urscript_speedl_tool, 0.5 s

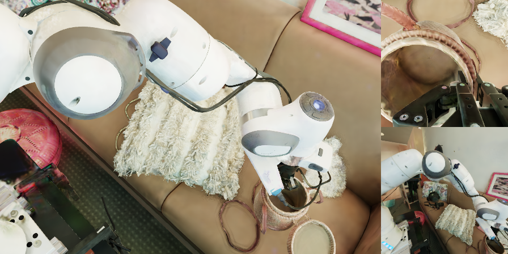R 238 784 382, 0 100 5, -35 -5 93, 13. Camera 995, 0 81 58, 100 0 0

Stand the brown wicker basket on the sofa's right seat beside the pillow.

speedl(in_tool([-0.019, -0.055, 0.123, 0.00, 0.00, 0.02]), a=5)
rq_move(255)
